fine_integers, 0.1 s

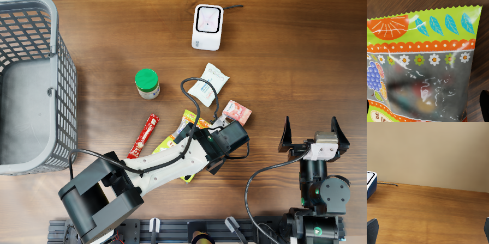R 244 -272 200, 100 -8 1, -8 -98 17, 101. L 229 -12 48, 34 5 -94, -63 -72 -27, 97. Camera 30 29 904, 30 0 -95, -2 -100 -1
24444,-27162,20012,20978,891,20951,10140,22864,-1184,4794,-27276,10724,-4482,9723

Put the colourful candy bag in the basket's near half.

24443,-27178,20030,20969,879,20956,10140,22707,-900,3554,-27170,10764,-3994,9151
